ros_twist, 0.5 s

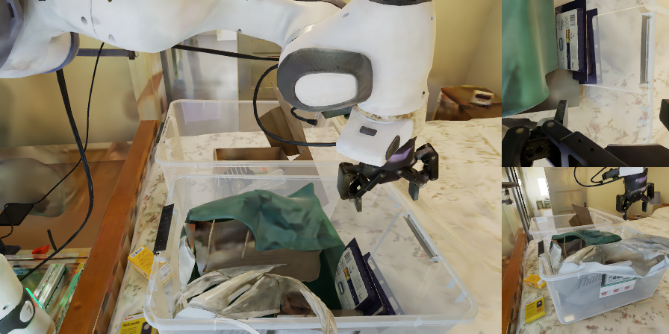R 715 42 286, 24 15 -96, 97 1 24, 88. Camera 470 -399 661, 3 83 -56, 100 -4 0

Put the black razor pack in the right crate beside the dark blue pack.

twist: {linear: {x: 0.001, y: -0.001, z: -0.001}, angular: {x: 0.00, y: 0.00, z: 0.00}}
gripper: {position: 0.088}
